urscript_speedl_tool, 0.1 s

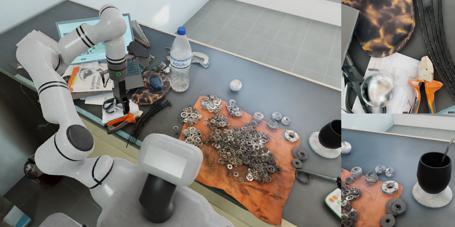R 496 590 216, 8 58 81, 99 3 -12, 62. L -185 622 520, -11 99 -5, 57 2 -82, 57. Camera 711, 0 79 61, 100 1 0

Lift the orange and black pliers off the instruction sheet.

speedl(in_tool([0.000, 0.000, 0.000, 0.00, 0.00, 0.00]), a=5) # right
rq_move(0) # right
speedl(in_tool([-0.035, 0.017, 0.025, -0.04, -0.30, 0.02]), a=5) # left
rq_move(26) # left
